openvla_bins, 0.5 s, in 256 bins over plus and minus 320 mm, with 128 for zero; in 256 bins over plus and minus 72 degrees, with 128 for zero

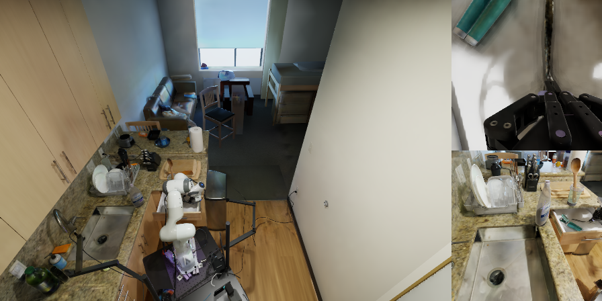R -383 537 2192, -45 62 64, 32 -56 77, 5. Camera 1827, 0 -79 -61

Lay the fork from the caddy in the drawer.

128 128 128 128 128 128 99
